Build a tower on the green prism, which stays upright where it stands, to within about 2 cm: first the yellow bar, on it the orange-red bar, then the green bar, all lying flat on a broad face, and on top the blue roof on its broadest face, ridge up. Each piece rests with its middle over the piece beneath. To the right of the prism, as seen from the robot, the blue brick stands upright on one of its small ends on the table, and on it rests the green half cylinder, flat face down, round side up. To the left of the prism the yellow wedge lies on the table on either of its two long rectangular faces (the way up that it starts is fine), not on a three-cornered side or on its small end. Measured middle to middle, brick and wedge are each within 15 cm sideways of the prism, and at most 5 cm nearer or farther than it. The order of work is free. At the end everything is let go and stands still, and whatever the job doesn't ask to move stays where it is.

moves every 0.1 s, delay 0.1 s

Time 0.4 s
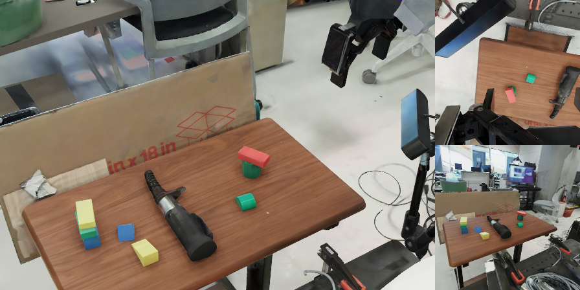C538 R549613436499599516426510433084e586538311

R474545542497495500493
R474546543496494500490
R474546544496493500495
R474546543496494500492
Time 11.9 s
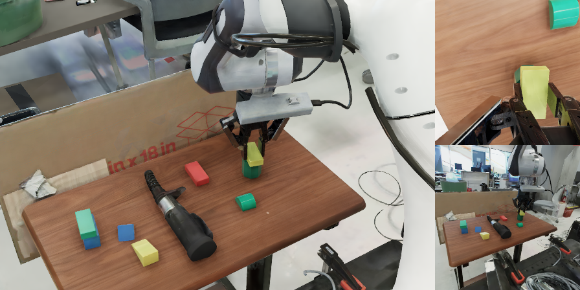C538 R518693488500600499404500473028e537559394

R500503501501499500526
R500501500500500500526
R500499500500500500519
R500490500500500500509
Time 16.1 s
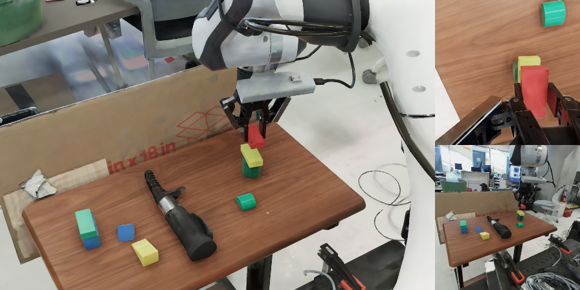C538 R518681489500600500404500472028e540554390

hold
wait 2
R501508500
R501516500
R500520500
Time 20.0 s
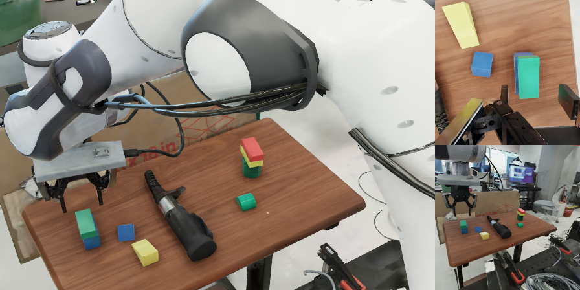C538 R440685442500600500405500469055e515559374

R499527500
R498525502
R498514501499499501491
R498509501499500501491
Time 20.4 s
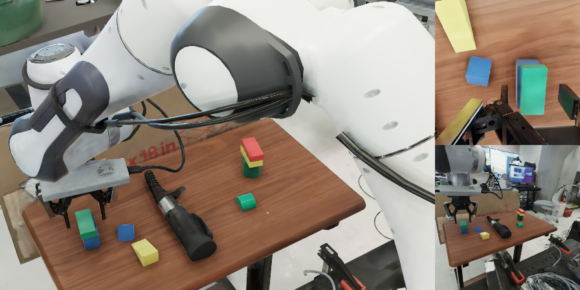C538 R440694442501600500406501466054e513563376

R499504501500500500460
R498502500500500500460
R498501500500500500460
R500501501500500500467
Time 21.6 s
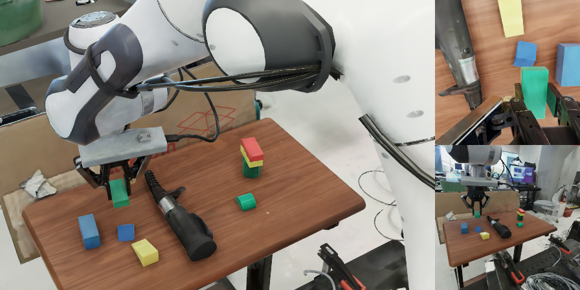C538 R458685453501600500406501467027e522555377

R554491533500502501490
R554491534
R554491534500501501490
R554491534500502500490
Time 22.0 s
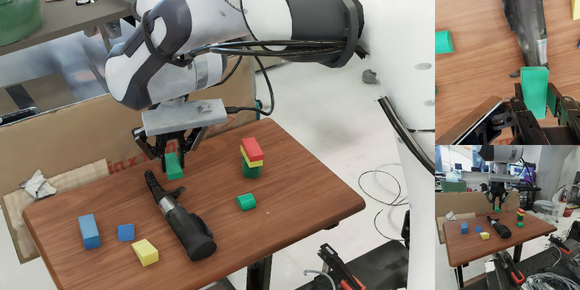C538 R482681467500600500405500469027e532551381

R553491533
R553491534
R549493532500501501490
R546496530
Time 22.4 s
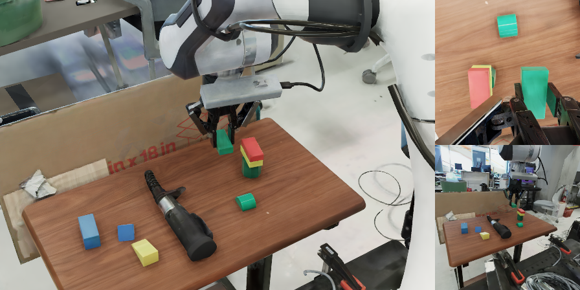C538 R505677481501600500404501471027e539550385

R531502520
R519506514499501500490
R505505505
R500501502
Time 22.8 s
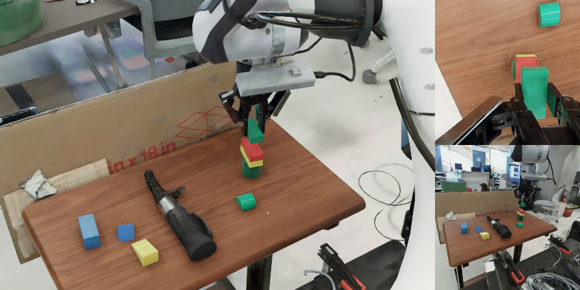C538 R518678489500600500404500472027e542552389

hold
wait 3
R500508500
R501515499
R501520500
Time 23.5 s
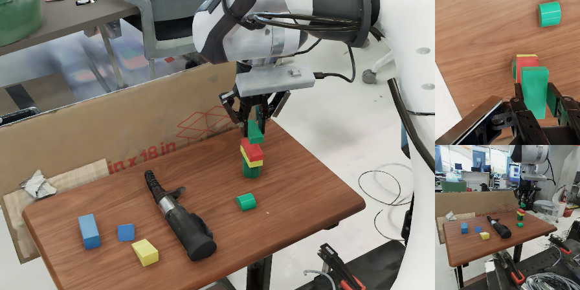C538 R518679489500600499404500473027e542553389

R500518501
R499510501
R499507501
R499504501501499500528
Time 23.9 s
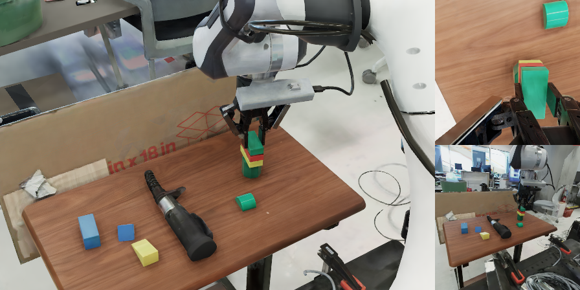C538 R518685488500600499404500473027e541555392

R500503501501499500528
R500501501500500500528
R500500501500500500519
R500490501500500500511
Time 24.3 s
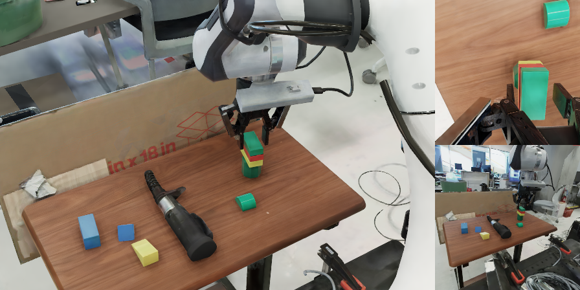C538 R518686488500600500404500472049e541555391

R500481500
R493475490
R486477480500499500500
R471491462500497500500
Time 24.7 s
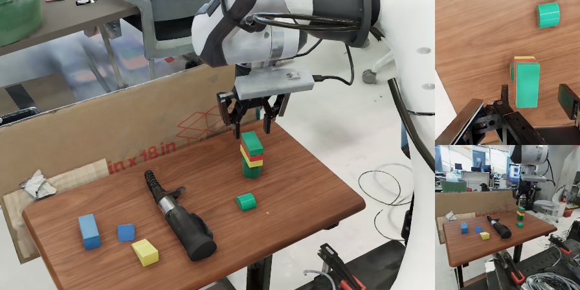C538 R516678487500600500404500472055e542552388

R464501453501496500500
R459510448501495499500
R460513449501495499500
R461513450500495500500
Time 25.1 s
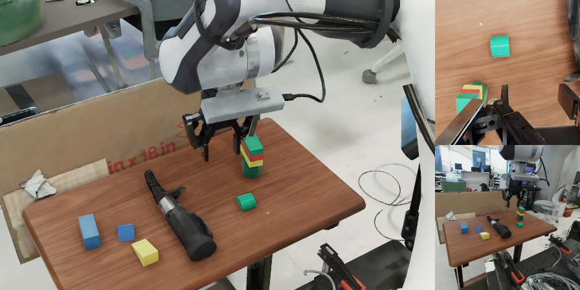C538 R499679467500600499406500465055e540546379

R461513451501494500500
R461513450501494500500
R460514450501495500500
R463514454500496500500
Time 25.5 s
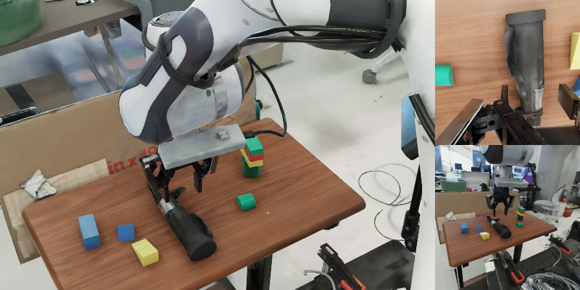C538 R481685446500600499410500457055e535545374

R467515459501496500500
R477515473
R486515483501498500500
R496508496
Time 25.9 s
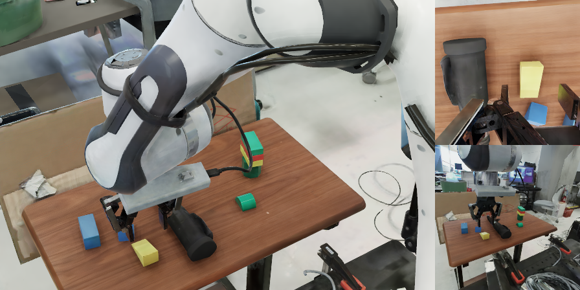C538 R469691431500600500412500452055e530546370

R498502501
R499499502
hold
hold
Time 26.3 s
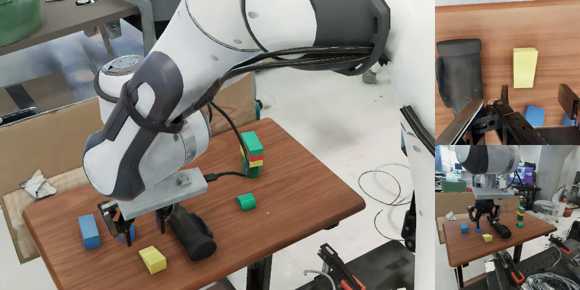C538 R468692431500600500412500452055e529547371

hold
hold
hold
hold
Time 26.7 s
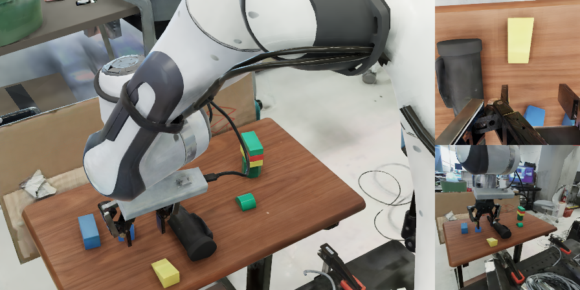C538 R468692431500600500412500452055e529547371

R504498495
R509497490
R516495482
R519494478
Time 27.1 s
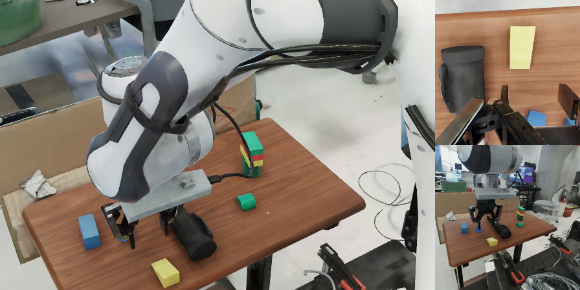C538 R471692428501600500412501452055e530546370

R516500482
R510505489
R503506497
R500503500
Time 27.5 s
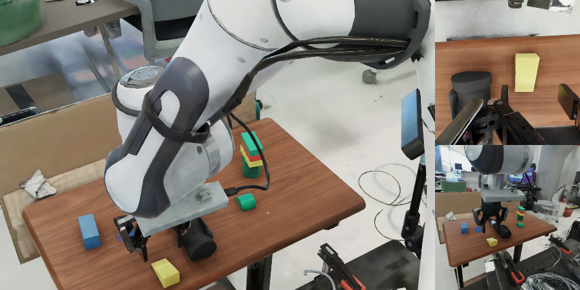C538 R476692422501600500412500452055e534542367

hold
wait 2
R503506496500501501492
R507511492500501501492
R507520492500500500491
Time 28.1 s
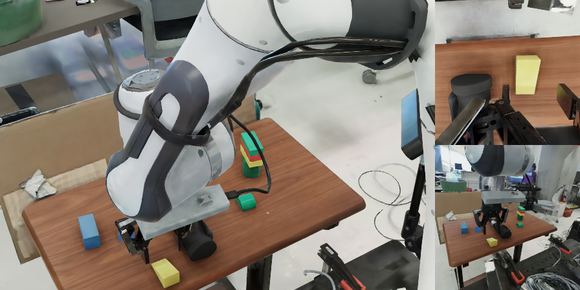C538 R477693421500600500412500452050e533543367

R503523495
R500520499
R499515500
R499508500
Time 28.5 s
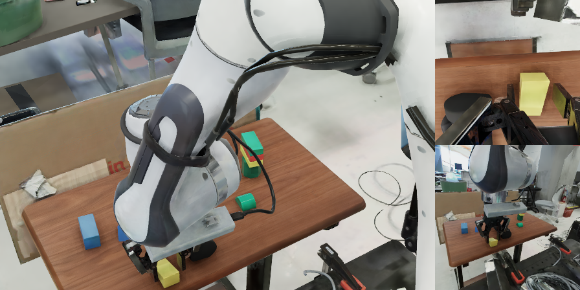C538 R479702419501600500412501452043e529546370

R499506501
R499504500500500501460
R499502500500500501460
R499500500500500501460
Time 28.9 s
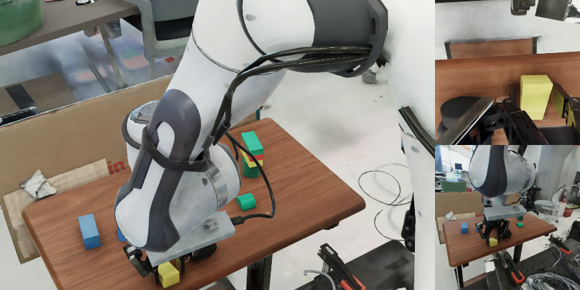C538 R478704419500600500412501452036e528547371

R500500500500500500470
R500491500500500500471
R500482499500500500471
R500467499499500500471
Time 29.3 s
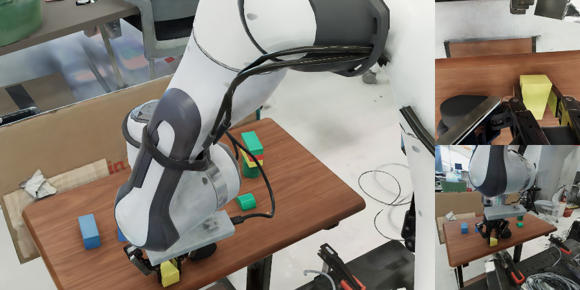C538 R478702419500600500412500452029e529546370

R502460499
R506469512500504499490
R509481524500508499490
R513494544500515499490
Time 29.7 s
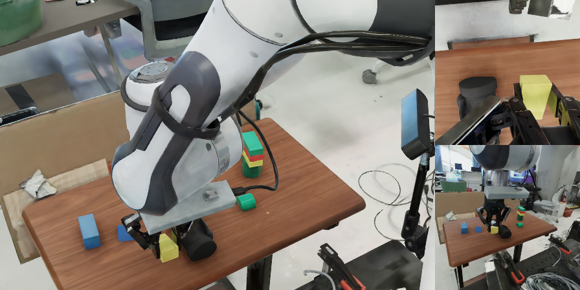C538 R479688422500600500410500456029e537540365

R514496555500521500490
R516499561500524500490
R516502560500526500490
R515505560500527499490
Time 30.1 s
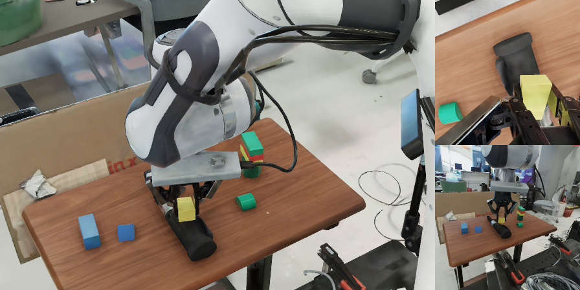C538 R487687444500600500401500487029e536544372

R515506561499527499490
R513510555499524500490
R511514550500522500490
R507517531500516500490
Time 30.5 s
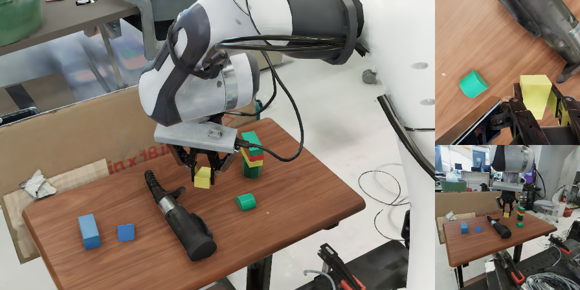C538 R494690468500600500403500525029e532552382

R502517516500509500490
R499509504500504500490
R499502502
R499498501
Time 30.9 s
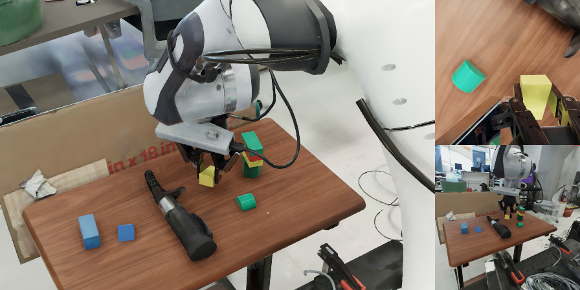C538 R496696475500600500407500537029e529558388

hold
hold
hold
hold
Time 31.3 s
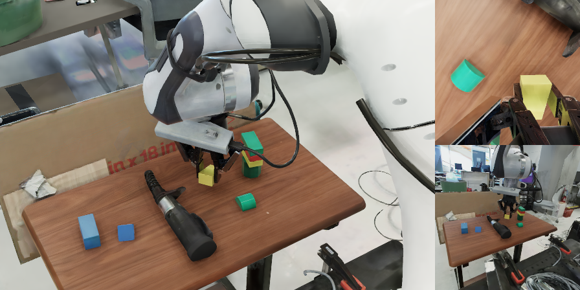C538 R496696475500600500407500537029e529558388

hold
R500508500
R500516500
R500520501
R498517502
R499510502
